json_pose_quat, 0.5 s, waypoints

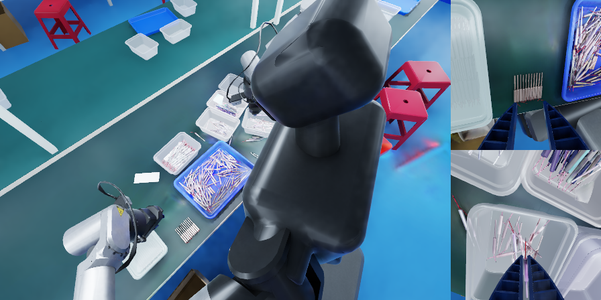R 234 -413 100, -6 -11 -99, 42 -90 8, 5. L 335 213 151, -6 -32 -94, -20 -92 33, 29. Camera 62 257 917, 22 -45 -86, -90 -44 0
{"right": {"position": [0.234, -0.413, 0.100], "rotation": [0.050, 0.975, 0.214, -0.040], "gripper": 0.005}, "left": {"position": [0.335, 0.213, 0.151], "rotation": [0.167, 0.981, -0.102, -0.015], "gripper": 0.029}}

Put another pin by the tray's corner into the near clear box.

{"right": {"position": [0.226, -0.421, 0.063], "rotation": [0.050, 0.975, 0.214, -0.041], "gripper": 0.000}, "left": {"gripper": 0.030}}
